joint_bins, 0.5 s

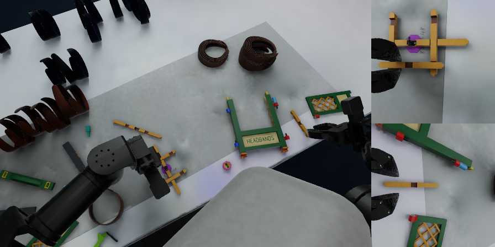R joints 39 -24 -46 -118 -12 57 41, 223 -565 49, 50 -2 -87, -3 -100 0, 30. L joints -56 33 -83 -95 -40 -20 -77, 366 61 29, 1 0 -100, -7 100 0, 12. Camera 165 21 872, 34 -17 -93, -44 -90 0

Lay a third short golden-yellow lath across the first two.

128 128 128 128 128 128 128 83 129 127 127 131 126 128 130 0
